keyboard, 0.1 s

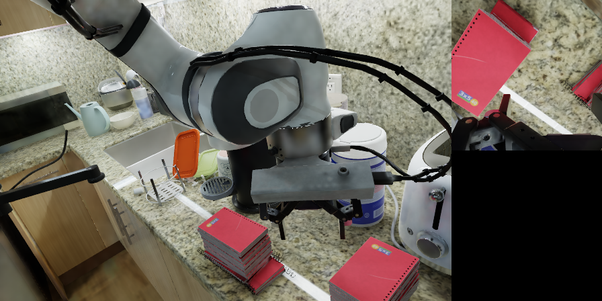R 70 361 378, 2 100 1, -97 2 22, 87. Camera 498, -9 43 90, 98 20 0

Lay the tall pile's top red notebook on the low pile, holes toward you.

> d11 f2 s7 e4
